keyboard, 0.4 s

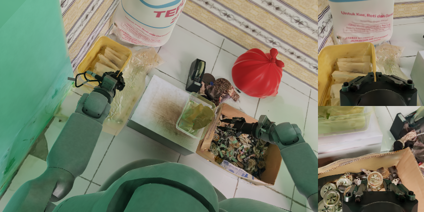R 563 975 264, -46 83 31, 57 1 82, 36. L 86 919 447, 31 59 74, 90 6 -43, 3. Camera 1034, 25 92 31, 96 -26 0

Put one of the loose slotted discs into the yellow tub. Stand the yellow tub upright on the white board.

R> r2 x36 L> d1 r2 x3
